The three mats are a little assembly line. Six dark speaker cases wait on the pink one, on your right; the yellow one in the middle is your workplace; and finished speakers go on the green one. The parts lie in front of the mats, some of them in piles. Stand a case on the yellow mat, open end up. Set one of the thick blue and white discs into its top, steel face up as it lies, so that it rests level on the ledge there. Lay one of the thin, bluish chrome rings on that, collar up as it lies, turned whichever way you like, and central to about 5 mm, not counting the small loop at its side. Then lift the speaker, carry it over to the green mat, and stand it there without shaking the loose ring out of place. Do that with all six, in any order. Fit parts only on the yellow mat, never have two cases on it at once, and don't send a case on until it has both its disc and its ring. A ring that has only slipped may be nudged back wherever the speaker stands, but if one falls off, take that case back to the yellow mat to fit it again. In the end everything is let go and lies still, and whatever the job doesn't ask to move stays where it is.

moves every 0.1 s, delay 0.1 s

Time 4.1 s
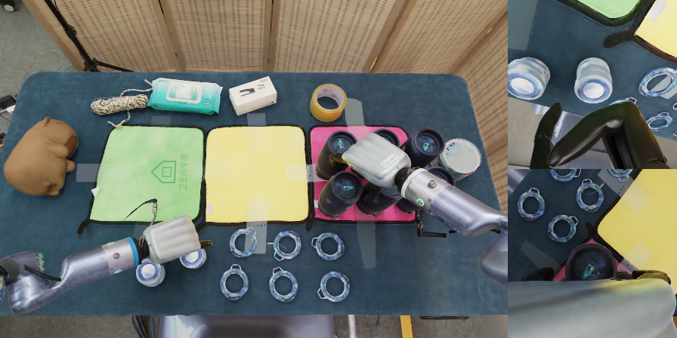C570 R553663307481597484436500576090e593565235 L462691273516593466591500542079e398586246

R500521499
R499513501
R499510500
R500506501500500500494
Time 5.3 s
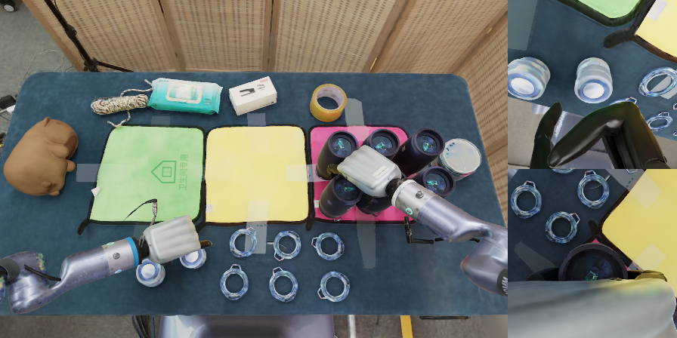C570 R554672305481597482436501577075e594573237 L462691273516593466591500542079e398586246

R475487508
R465492507
R463495509
R463497508
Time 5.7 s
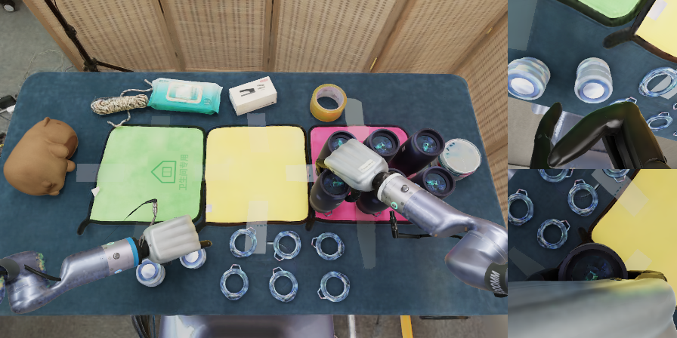C570 R545668308482597484435501576075e592571239 L462691273516593466591500542079e398586246

R462497508
R461497508
R460497508
R474498505
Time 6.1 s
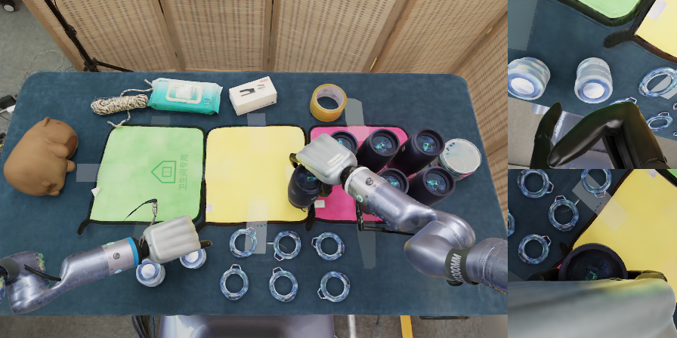C570 R529669311482597483435501576075e584572245 L462691273516593466591500542079e398586246

R474498506
R470498509
R463496508
R475497506
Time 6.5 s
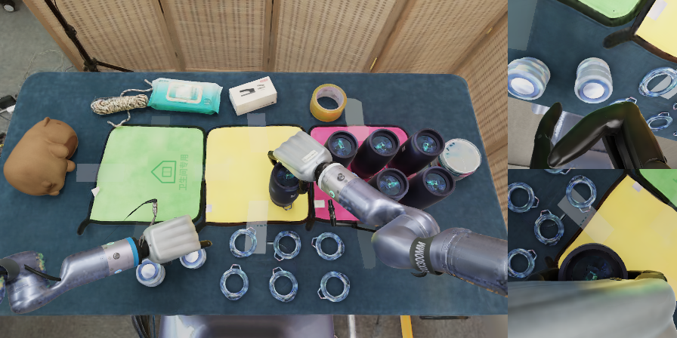C570 R519669312481597483436501576075e576572249 L462691273516593466591500542079e398586246

R481498506
R482498507
R481497506
R485497505
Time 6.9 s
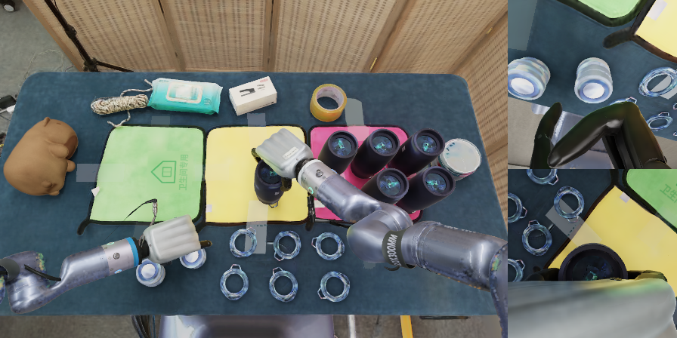C570 R510669314481597483436501576075e568572252 L462691273516593466591500542079e398586246

R488497505
R491497505
R493497504
R493497503
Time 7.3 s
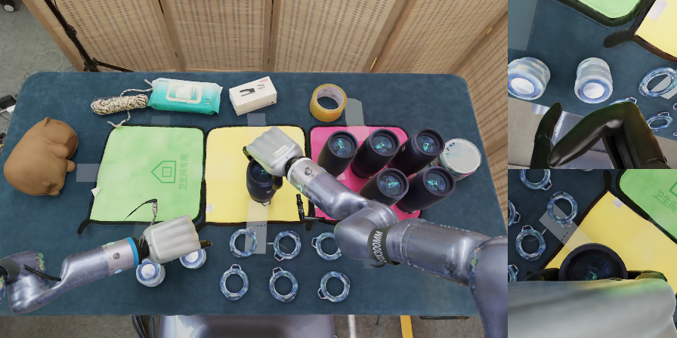C570 R507669315481597483436501576075e565572253 L462691273516593466591500542079e398586246

R492497504
R491497504
R493497504
R496498503
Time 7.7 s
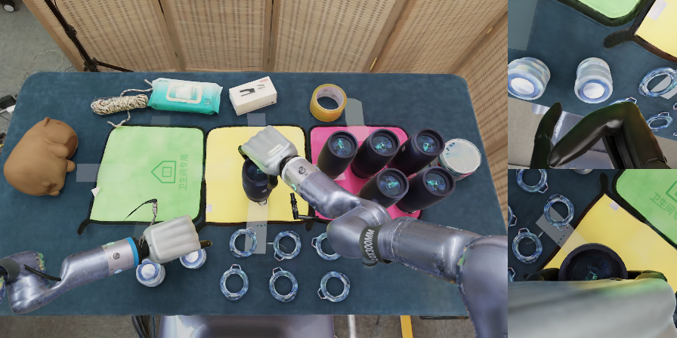C570 R504669315481597483436501576075e562572254 L462691273516593466591500542079e398586246

R499498503
R500497502
R500497503
R499497503
R499497503
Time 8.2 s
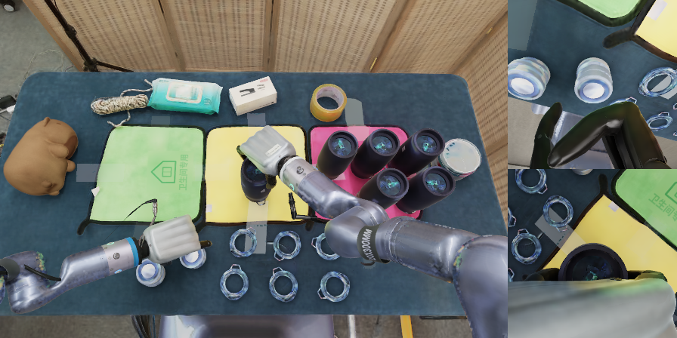C570 R504669316481597483436501577075e562572254 L462691273516593466591500542079e398586246

R499498501
hold
hold
hold
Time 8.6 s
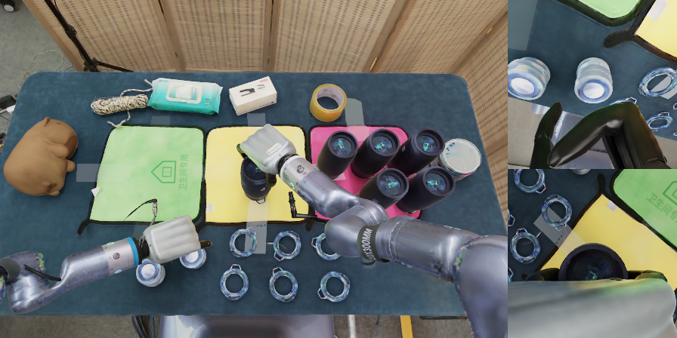C570 R504669316481597483436500577075e562572254 L462691273516593466591500542079e398586246

hold
R500504500
R499508500
R500509500
R501509499
R501506500
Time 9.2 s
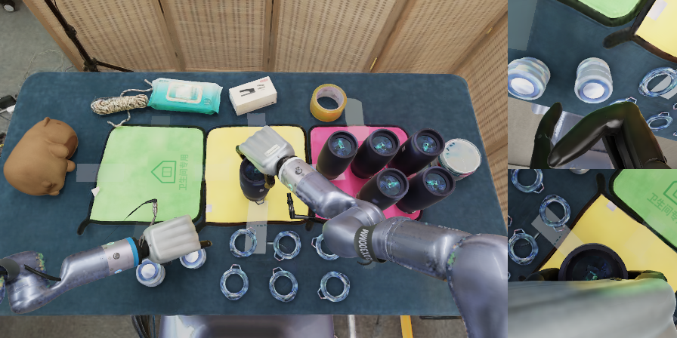C570 R503671316480597483436500577075e561574254 L462691273516593466591500542079e398586246

R501505500
R501503500500500500516
R501501500500500500516
R500501500500500500510
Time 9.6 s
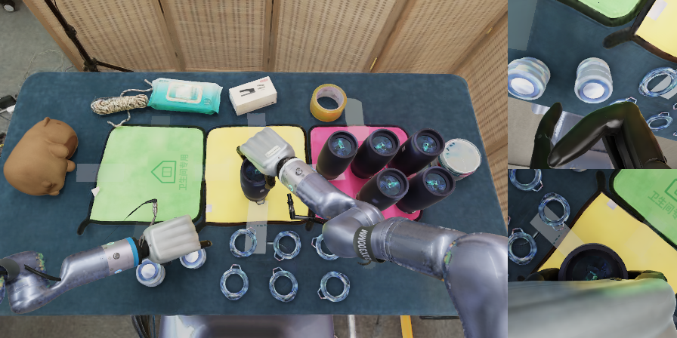C570 R503672316480597484436500577076e561575255 L462691273516593466591500542079e398586246

R501503498
R501497498
R501490498
R501481499
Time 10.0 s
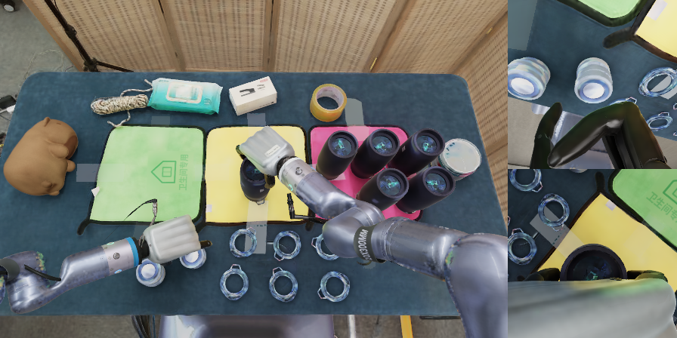C570 R503670316480597484436499577077e562574254 L462691273516593466591500542079e398586246

R500477497499499500500
R498483487498499501500
R495491477498498501500
R494498467497498501500
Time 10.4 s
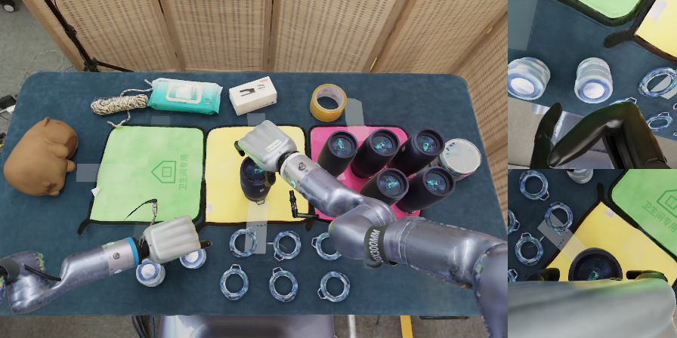C570 R502663313479596482435500576077e563567252 L462691273516593466591500542079e398586246

R494499465497498501500
R495499470498498501500
R495504472498498502500
R495508469498498502500
